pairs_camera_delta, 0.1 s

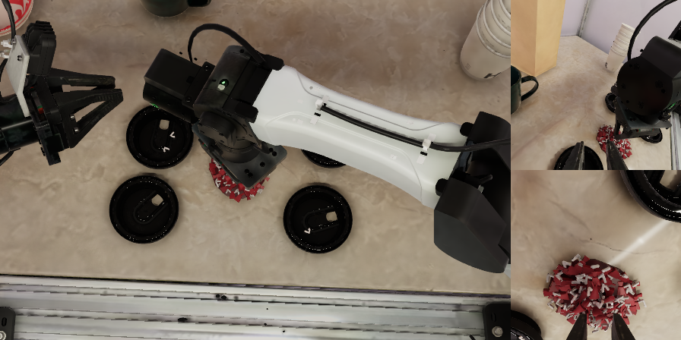R -19 -13 849, 0 25 97, 67 71 -18, 21. L -167 -88 736, 89 -34 31, 46 70 -55, 20. Camera 860, 1 -24 -97

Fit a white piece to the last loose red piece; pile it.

R: position x=-2 y=-3 z=-6 rotation rx=+0.1 ry=-0.7 rz=+0.2 | L: position x=+0 y=+0 z=+0
